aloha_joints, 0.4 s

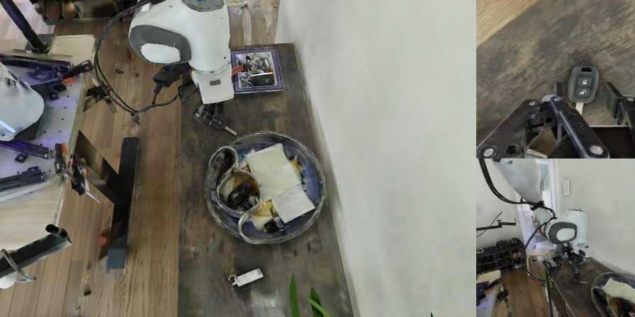R joints -8 23 1 -129 -1 153 28, 534 -65 36, 0 0 -100, 57 82 0, 44. Camera 564 -526 700, 3 45 -89, 100 -6 0
[-0.147, 0.404, 0.022, -2.257, -0.019, 2.675, 0.484, 0.50]

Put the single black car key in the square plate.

[-0.141, 0.470, 0.018, -2.227, -0.020, 2.710, 0.490, 0.50]
